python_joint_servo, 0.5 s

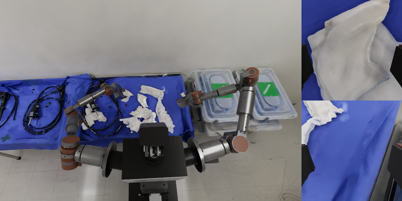R joints 15 57 -28 -118 47 64 83, 470 -267 197, 63 18 -76, 45 -88 17, 71. L joints -132 -61 150 -77 -55 52 21, 633 236 39, 27 -43 -86, -93 -35 -12, 71. Camera -174 22 1321, 49 -3 -87, -5 -100 0
right.servo_j([0.268, 1.001, -0.491, -2.054, 0.819, 1.109, 1.454])
right.gripper.move(0.071)
left.servo_j([-2.309, -1.065, 2.616, -1.351, -0.959, 0.903, 0.374])
left.gripper.move(0.071)

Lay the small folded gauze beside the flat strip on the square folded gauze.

right.gripper.move(0.072)
left.servo_j([-2.336, -1.054, 2.537, -1.450, -0.953, 1.031, 0.346])
left.gripper.move(0.072)
